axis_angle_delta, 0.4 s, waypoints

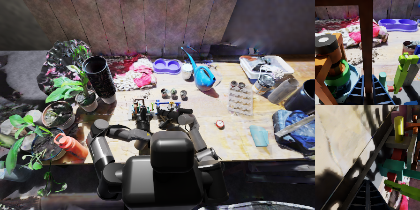R 498 12 20, 41 72 -56, 27 48 83, 0. L 498 102 111, 97 2 -26, 2 -100 0, 12. Camera -89 27 1154, 51 -2 -86, -3 -100 1

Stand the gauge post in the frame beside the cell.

right position: -0.5 -0.3 -1.0; rotation: -0.76 0.64 0.09 1.3
left position: 0.1 0.2 -0.3; rotation: 0.58 0.56 0.59 0.1; gripper: 0.0
